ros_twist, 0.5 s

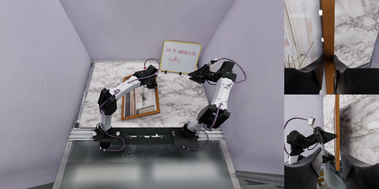R 324 -304 324, 64 68 -36, -1 -46 -89, 41. L 331 -72 181, 46 -42 -79, 3 -88 48, 20. Camera -187 38 959, 49 -1 -87, 0 -100 1

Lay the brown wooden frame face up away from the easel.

right_twist: {linear: {x: 0.099, y: 0.028, z: -0.083}, angular: {x: -0.43, y: 0.10, z: -0.02}}
right_gripper: {position: 0.041}
left_twist: {linear: {x: 0.005, y: 0.113, z: -0.059}, angular: {x: 0.21, y: 0.01, z: 0.00}}
left_gripper: {position: 0.000}
